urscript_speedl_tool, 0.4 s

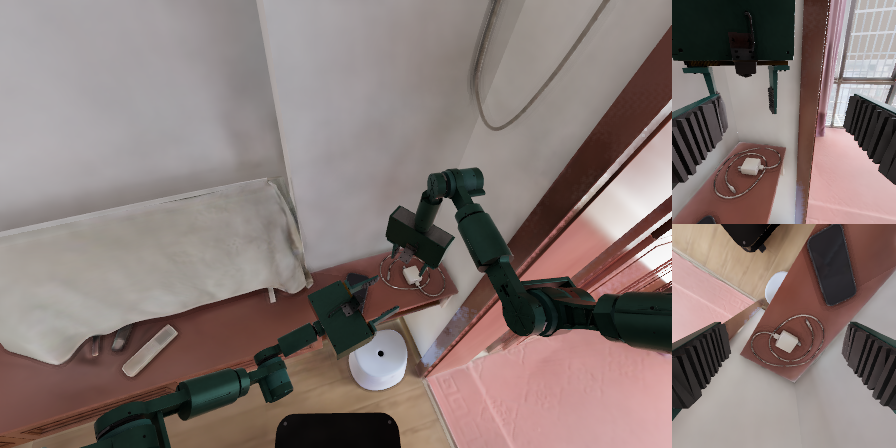R 193 757 449, -2 100 0, -77 -1 64, 80. L 108 712 332, 88 -1 47, 47 1 -88, 80. Base. Camera 1033, -1 79 61, 100 1 0

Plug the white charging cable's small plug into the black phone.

speedl(in_tool([0.000, 0.000, 0.000, 0.00, 0.00, 0.00]), a=5) # right
rq_move(0) # right
speedl(in_tool([0.000, 0.000, 0.000, 0.00, 0.00, 0.00]), a=5) # left
rq_move(2) # left
set_base([0.047, 0.015, -0.005])
